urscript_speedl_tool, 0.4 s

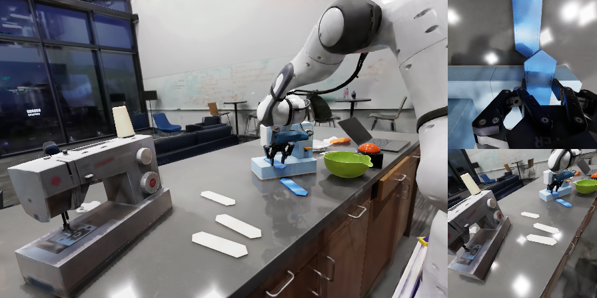R 226 334 964, -4 98 19, -98 0 -18, 49. Camera 414, -2 25 97, 100 7 0

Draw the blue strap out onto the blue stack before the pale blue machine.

speedl(in_tool([0.156, -0.035, -0.108, 0.00, 0.00, 0.00]), a=5)
rq_move(227)
